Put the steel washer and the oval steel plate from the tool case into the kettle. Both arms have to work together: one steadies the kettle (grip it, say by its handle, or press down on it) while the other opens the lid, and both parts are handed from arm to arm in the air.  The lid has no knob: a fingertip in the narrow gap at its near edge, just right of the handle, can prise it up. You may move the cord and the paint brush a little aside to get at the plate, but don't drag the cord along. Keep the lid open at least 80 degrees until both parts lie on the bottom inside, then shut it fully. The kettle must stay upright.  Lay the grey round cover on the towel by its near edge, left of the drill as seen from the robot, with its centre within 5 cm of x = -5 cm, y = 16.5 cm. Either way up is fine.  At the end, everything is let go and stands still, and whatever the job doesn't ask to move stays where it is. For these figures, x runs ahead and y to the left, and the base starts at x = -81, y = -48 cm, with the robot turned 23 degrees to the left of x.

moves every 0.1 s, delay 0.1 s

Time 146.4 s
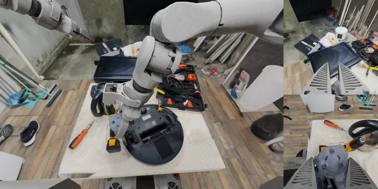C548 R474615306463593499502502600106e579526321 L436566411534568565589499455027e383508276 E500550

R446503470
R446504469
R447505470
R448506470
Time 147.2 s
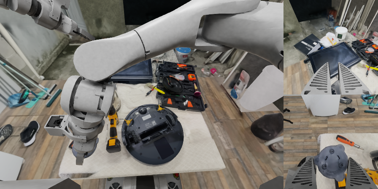C548 R442626287464593500501501600106e545531320 L436566411534568565589499455027e383508276 E500550

R487536494
R489538495e495538491
R490537497e497540489
R493537495
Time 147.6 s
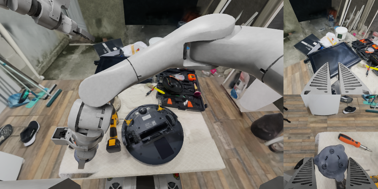C548 R439642287463593500501500600106e542542317 L436566411534568565589499455027e383508276 E500550

R493531495
R492525497
R491512498e498517493
R493501499e499512495
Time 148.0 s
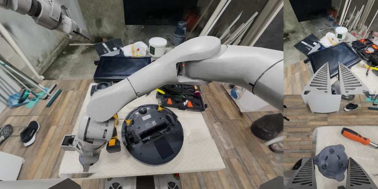C548 R439653285464593499501501600106e542551314 L436566411534568565589499455027e383508276 E500550

R494496500
R494496502
R494495502
R494495503
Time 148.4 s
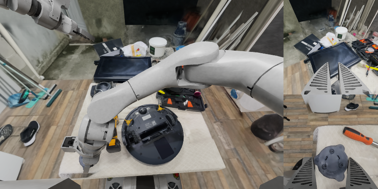C548 R439653285463593499501501600106e542553313 L436566411534568565589499455027e383508276 E500550

R496497502
R498499500
hold
hold
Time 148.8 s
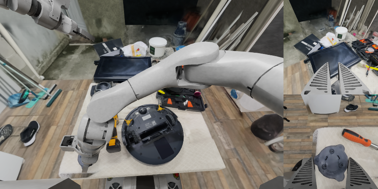C548 R438652285462593499501501600106e542553313 L436566411534568565589499455027e383508276 E500550

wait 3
R499503501
R499505501
R500509501
R501512500
R500513500e500514494
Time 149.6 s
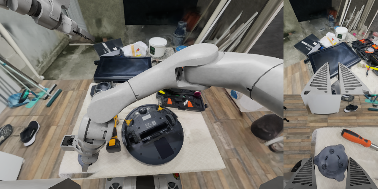C548 R438655286462593499500501600106e542555312 L436566411534568565589499455027e383508276 E500550

R499512500e500515493
R501511499
R501509500
R501507501500500499514
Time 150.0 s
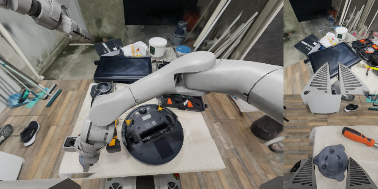C548 R437658287462592499501501600106e542558311 L436566411534568565589499455027e383508276 E500550

R502505500500500499514
R501503499500500499513
R502502498
R503502498
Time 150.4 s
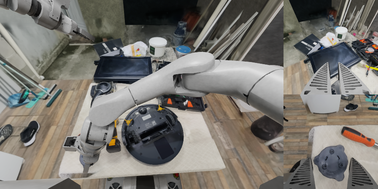C548 R436659287462593500501501600118e542558310 L436566411534568565589499455027e383508276 E500550

R503502498
R502502498
R501501499
hold
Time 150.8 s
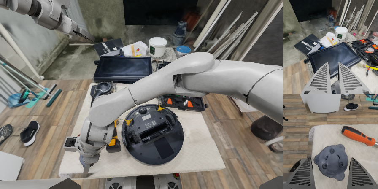C548 R437659287463593499501501600118e541558310 L436566411534568565589499455027e383508276 E500550

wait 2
R500492500
R500484500
R499472502
R501467504e504493506
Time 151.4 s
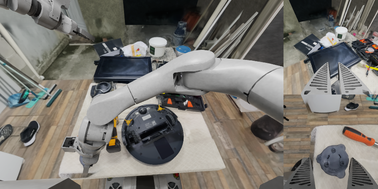C548 R438654286464593499501502600118e542556312 L436566411534568565589499455027e383508276 E500550

R505459505e507490508
R509456502
R513450504
R516446507
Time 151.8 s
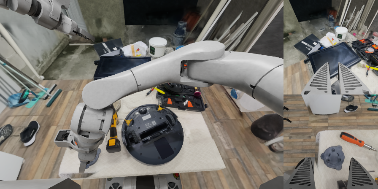C548 R441637285464593498501502600118e544549315 L436566411534568565589499455027e383508276 E500550

R517446509
R517448509
R514455508e515452513
R512462507e514451511
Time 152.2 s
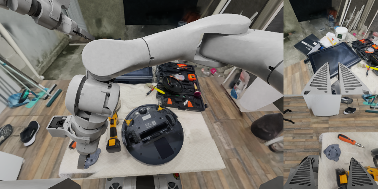C548 R448618286464593498500502600118e549537320 L436566411534568565589499455027e383508276 E500550

R504477508
R500490506
R497495502
R496496501
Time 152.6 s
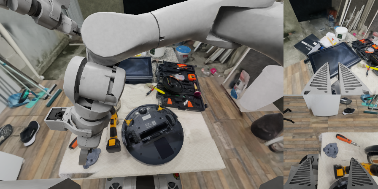C548 R451613287464593499500501600118e551528322 L436566411534568565589499455027e383508276 E500550

R496496501
R496496501
R497498501
R498499501
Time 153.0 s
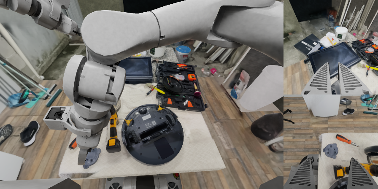C548 R450612287463593499501501600118e551527322 L436566411534568565589499455027e383508276 E500550

hold
hold
hold
hold
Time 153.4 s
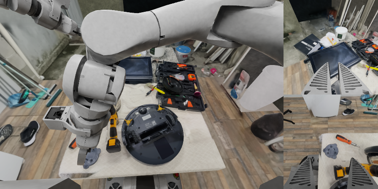C548 R450612287463593499501501600118e551527322 L436566411534568565589499455027e383508276 E500550

hold
hold
hold
hold
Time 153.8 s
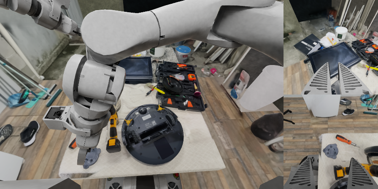C548 R450612287463593499501501600118e551527322 L436566411534568565589499455027e383508276 E500550

hold
hold
hold
hold
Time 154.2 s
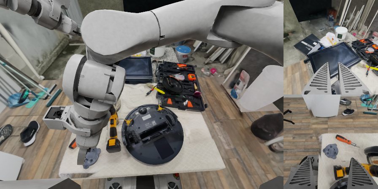C548 R450612288463593499501501600118e551527322 L436566411534568565589499455027e383508276 E500550

done
